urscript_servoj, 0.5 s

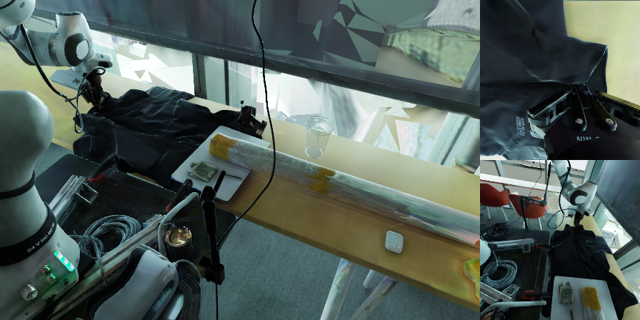R joints 52 49 -16 -97 23 144 21, 532 392 45, -1 1 -100, -2 100 1, 7. Camera -152 -544 745, 66 34 -67, 47 -89 0
servoj([0.9009, 0.8603, -0.2873, -1.6981, 0.3942, 2.5129, 0.3694])
rq_move(235)

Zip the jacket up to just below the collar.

servoj([0.9102, 0.9092, -0.2902, -1.6203, 0.3710, 2.4810, 0.4225])
rq_move(254)
